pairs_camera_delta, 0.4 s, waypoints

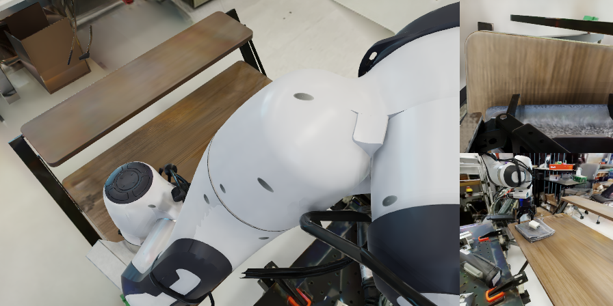R -134 231 806, 1 56 83, -78 -52 37, 89. Camera 810, 0 -57 -82

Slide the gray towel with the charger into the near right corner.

position x=+36 y=-44 z=+29 rotation rx=-0.3 ry=+1.2 rz=+3.1 grip=-1
